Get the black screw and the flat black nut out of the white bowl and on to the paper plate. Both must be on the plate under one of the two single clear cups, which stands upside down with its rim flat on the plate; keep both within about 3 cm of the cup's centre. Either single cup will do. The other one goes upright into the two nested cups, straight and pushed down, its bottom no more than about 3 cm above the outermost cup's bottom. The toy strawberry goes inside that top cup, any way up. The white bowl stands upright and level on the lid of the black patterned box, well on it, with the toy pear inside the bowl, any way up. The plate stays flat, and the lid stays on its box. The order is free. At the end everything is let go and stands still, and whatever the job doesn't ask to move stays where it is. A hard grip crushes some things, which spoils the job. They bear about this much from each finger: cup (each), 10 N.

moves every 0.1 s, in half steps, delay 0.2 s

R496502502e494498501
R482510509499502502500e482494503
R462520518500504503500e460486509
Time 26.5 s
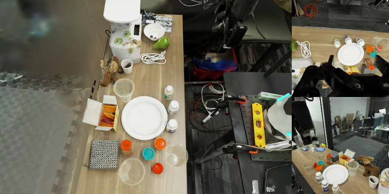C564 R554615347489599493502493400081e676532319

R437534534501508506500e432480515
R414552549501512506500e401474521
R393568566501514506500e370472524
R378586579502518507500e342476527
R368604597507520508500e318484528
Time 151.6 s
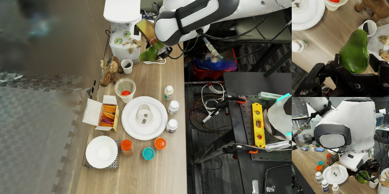C564 R507671382474596501438482577061e597545318

R507480408486500499490
R504480406484500500490
R501482403484502500490
R495480394483502502490
R501482409486502502490
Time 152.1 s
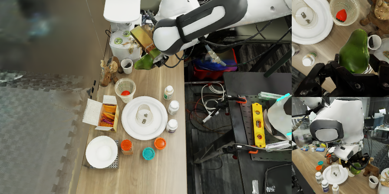C564 R502669369472596497438484577061e599543315

R497482408485502503490
R495480407485502503490
R489480399485504503490
R492480417488504503490
R489480414488504503490
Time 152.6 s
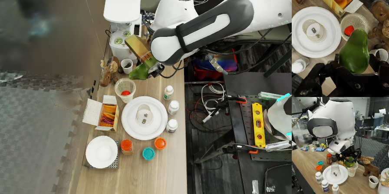C564 R497668354470595492438487577061e600543312

R485478413486502504490
R478478406486502504490
R484478423489502504490
R483480422489504504490
R481480418489504504490
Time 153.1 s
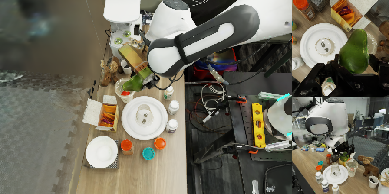C564 R491667340467593486438490578061e601542309

R476480409489504504490
R483484425490504502490
R480488423490504502490
R476492422490504502490
R471494415490504502490
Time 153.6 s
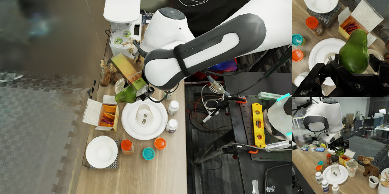C564 R485664326464591481438492578061e601543307

R475496432493504502490
R472502429493504502490
R469508427492504504490
R463510419490504502490
R470510435493504502490
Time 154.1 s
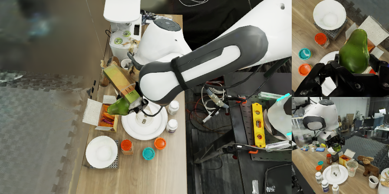C564 R479663313461589477438494579061e599544304

R467516435493504502490
R463520432493504502490
R457524422490504502490
R466520437493502502490
R462526439493502502490
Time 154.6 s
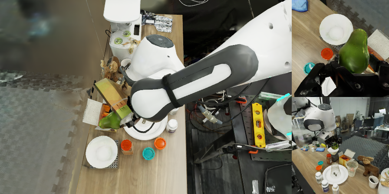C564 R473665300459587473439496579061e595548300

R461528440492504504490
R458528441492504504490
R461528446492502504490
R465526454495500503490
R470520463495500503490
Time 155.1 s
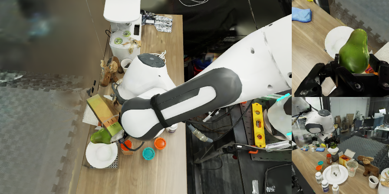C564 R466670288457585469440498580061e590555297

R475514470
R479510475
R482506478496500502490
R485504480
R488504480
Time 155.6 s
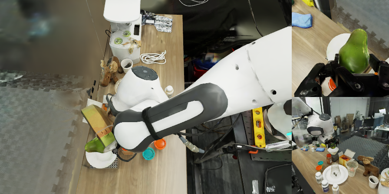C564 R461675282455583467440499580061e586560295

R489504481
R492504481496500502490
R494502485
R498500490
R499496494
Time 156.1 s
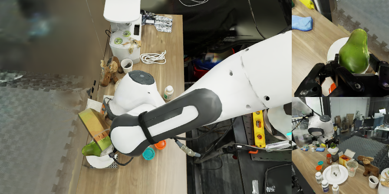C564 R459676279455582466440500580061e584563294

R501494496
R502494494
R503494493
R505496494
R505496497
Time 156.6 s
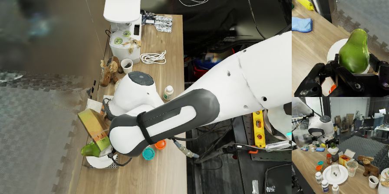C564 R458677279454582466441501580061e584563294

R504496498
R504496501
R504496501
R504496501
R504496501
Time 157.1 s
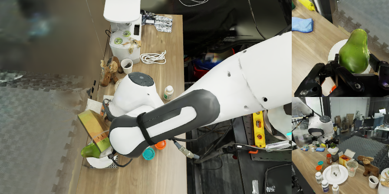C564 R458676278454582465440500580061e584563294

R504496501
R504496501
R504498501
R506498499
R506500499
R506502499
R506502499
R504502501
hold
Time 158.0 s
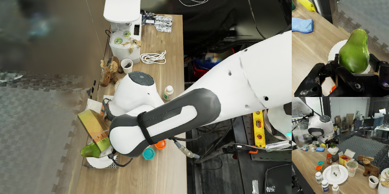C564 R458676278454582465440500580061e584563294

hold
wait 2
R500522500
R500540500
R499552502
R492548504
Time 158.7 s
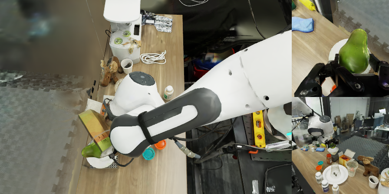C564 R459677278454582465440501580061e584563294

R489548504
R485544503
R482540501
R479534501
R476532501
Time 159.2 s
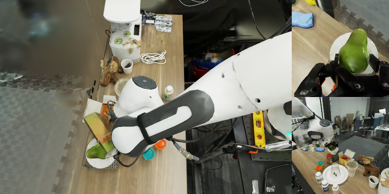C564 R461683278456582464439502580061e582565295

R476530501
R473532502
R473534502
R473532502
R473526502503502503514
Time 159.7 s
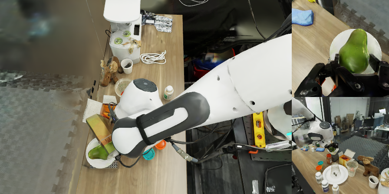C564 R462686278456582464439502580061e581566295

R474520500502502504510
R474516500502502504510
R477516500500502503505
R476516501
R479516501
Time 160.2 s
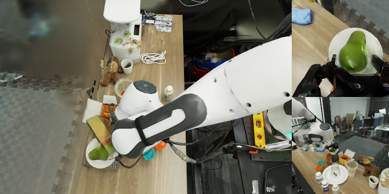C564 R461688278455582465440501580071e580568295

R483512502
R490506500
R496500499
hold
R503494500
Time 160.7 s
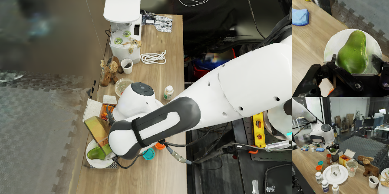C564 R458690279454582465440501580071e579571295

R504496501
R506498499
R506498499
R506498499
R506498499
R506498499
R506498499
R506498499
R506498499
R506498499
R506498499
R506498499
R504496501
R503496500
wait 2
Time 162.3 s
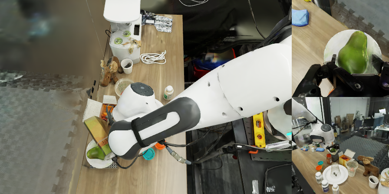C564 R458690278454582465440501580071e579571295

hold
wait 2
R520468513
R537434527
R556396535503498500510
R567368541503498500510
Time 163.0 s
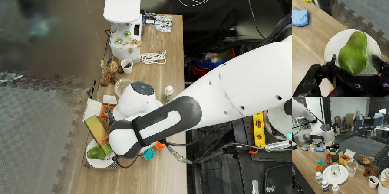C564 R459689279454582465441501580071e580569295

R571364534503496500508
R574374523
R560418512
R543458507499496494500
R527490504499498494500
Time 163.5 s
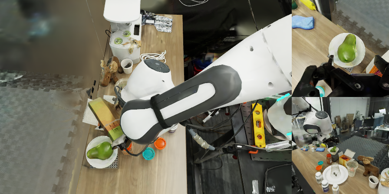C564 R467667285452581466441499581081e591553298

R515504504501498496500
R506508505
R500504503
hold
R496498502
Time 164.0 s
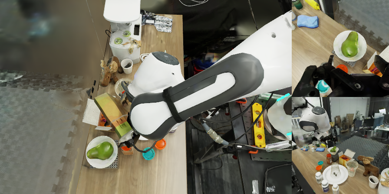C564 R472664285453581465441500581081e596548300

R494498501
R493498499
R494498498
R494498498
R494498498
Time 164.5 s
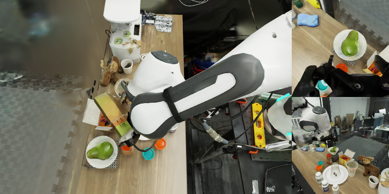C564 R472664285454582466440500580081e596548299

R494498498
R496500499
hold
hold
R499504502
R499504502
R499504502
R499504502
R499504502
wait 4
